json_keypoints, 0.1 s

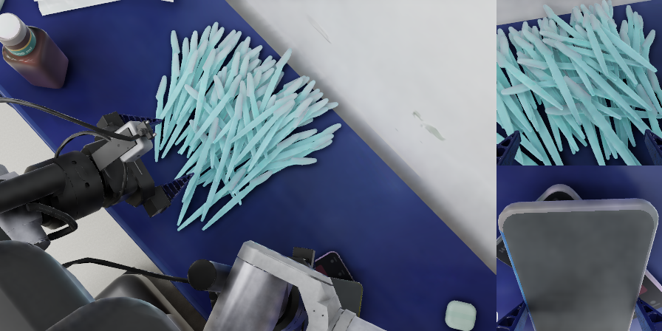R 241 -89 39, 15 -20 -97, 79 61 -1, 81. L 245 219 95, 80 -16 -58, -20 -98 -1, 96. Camera 199 -1 1021, 12 13 -98, 73 -68 0
{"right": {"points": [223.7, -64.6, 155.6, 201.2, -119.9, 39.9, 281.2, -58.5, 39.0]}, "left": {"points": [148.5, 237.8, 163.7, 233.1, 161.9, 93.9, 256.5, 275.6, 95.3]}}

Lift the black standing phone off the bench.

{"right": {"points": [223.9, -59.8, 188.0, 214.1, -100.8, 68.5, 277.0, -49.0, 73.4]}, "left": {"points": [148.2, 239.0, 157.9, 223.2, 153.4, 88.8, 262.9, 261.7, 94.2]}}
